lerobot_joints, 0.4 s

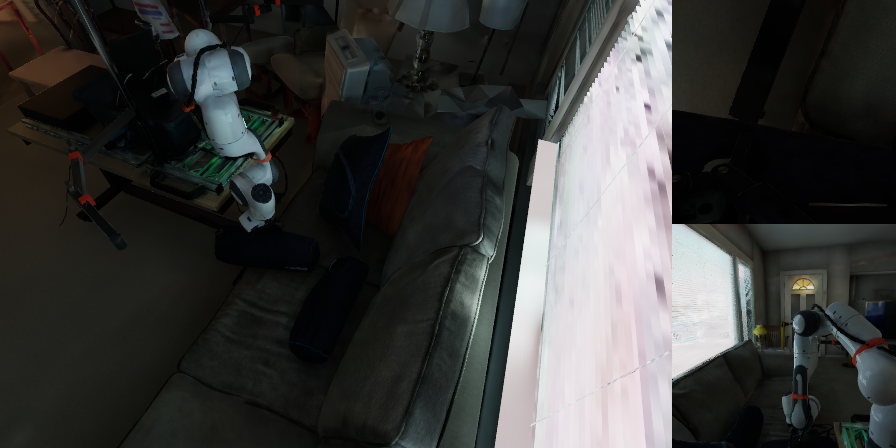R joints -49 54 2 -134 -28 167 50, 247 -212 251, -26 21 -94, 92 35 -18, 88. Camera 914 -950 1449, -27 58 -77, 91 42 0
{"j1.pos": -49.0, "j2.pos": 54.0, "j3.pos": 2.4, "j4.pos": -134.0, "j5.pos": -27.6, "j6.pos": 167.0, "j7.pos": 50.5, "grip.pos": 100}

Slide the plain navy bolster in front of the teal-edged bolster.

{"j1.pos": -61.4, "j2.pos": 56.0, "j3.pos": 6.2, "j4.pos": -126.8, "j5.pos": -33.2, "j6.pos": 164.3, "j7.pos": 31.8, "grip.pos": 100}
